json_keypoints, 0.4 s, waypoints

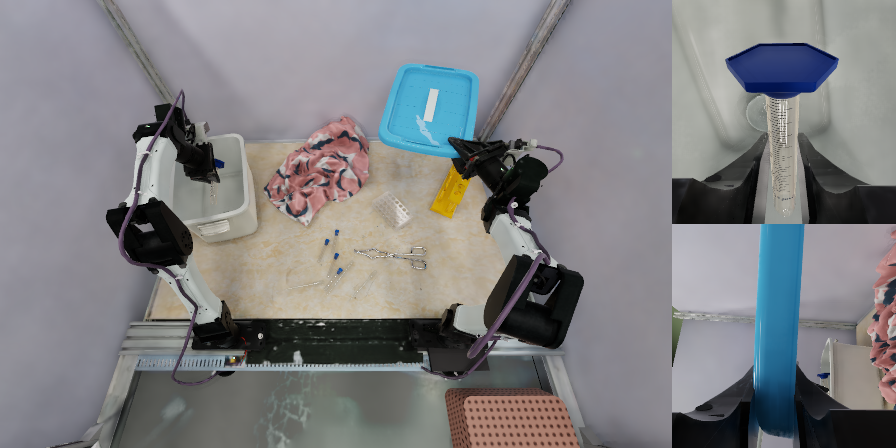R 409 -300 331, 91 41 8, 8 2 -100, 17. L 433 374 187, 42 -6 -90, 6 -99 9, 19. Camera -108 -23 859, 48 3 -87, 0 -100 -3
{"right": {"points": [299.8, -348.9, 321.4, 407.5, -300.0, 349.0, 410.3, -299.3, 312.5]}, "left": {"points": [382.2, 381.4, 295.0, 434.1, 354.9, 188.3, 431.8, 393.3, 184.7]}}

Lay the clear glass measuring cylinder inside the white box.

{"right": {"points": [299.7, -348.8, 321.3, 407.7, -299.1, 340.3, 409.2, -298.8, 320.4]}, "left": {"points": [413.6, 368.8, 183.4, 456.4, 369.1, 70.9, 451.9, 388.5, 71.0]}}
